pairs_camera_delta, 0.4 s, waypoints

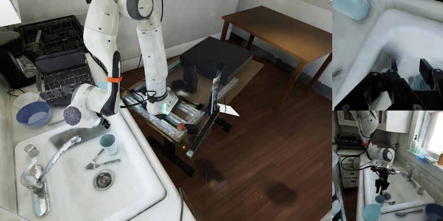R -336 50 1039, 2 9 100, 82 57 -6, 40. Camera 864, 0 -67 -74

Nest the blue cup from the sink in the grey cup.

position x=+12 y=+91 z=-1 rotation rx=-21.0 ry=+8.6 rz=+24.0 grip=+1
